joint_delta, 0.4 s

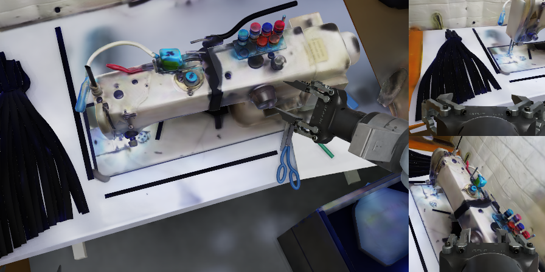R joints -86 11 52 136 39 -35 -16, 444 -192 288, 70 43 -57, 71 -50 50, 46. L joints 109 -81 -73 -135 -13 34 45, 298 328 129, 77 -22 -59, -26 -96 2, 103. Camera 168 28 1095, 29 -8 -95, -27 -96 0

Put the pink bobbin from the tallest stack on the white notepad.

R490193536325690614391497
